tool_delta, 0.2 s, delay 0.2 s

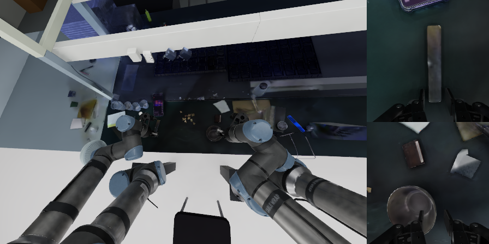R 107 714 106, -23 97 10, 89 25 -38, 36. L -337 761 133, 0 100 0, 97 0 -25, 36. Camera 782, -16 95 26, 99 17 0

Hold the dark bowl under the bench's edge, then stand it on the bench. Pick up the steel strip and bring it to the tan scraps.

R500500522500500500501 L500500506
